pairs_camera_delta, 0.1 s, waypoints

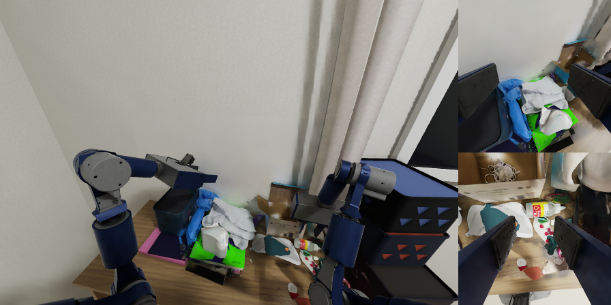R 285 282 562, 4 78 62, 96 13 -23, 45. L -87 74 536, 52 18 83, 79 26 -55, 85. Base. Camera 621, 1 -91 -41

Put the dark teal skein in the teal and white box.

R: position x=+31 y=+92 z=-19 rotation rx=-11.4 ry=+0.4 rz=-0.1 grip=-1 | L: position x=-1 y=-1 z=+0 rotation rx=+0.2 ry=-0.4 rz=-0.5 grip=+1 | base forward=+0 left=+0 turn_left=+0.1
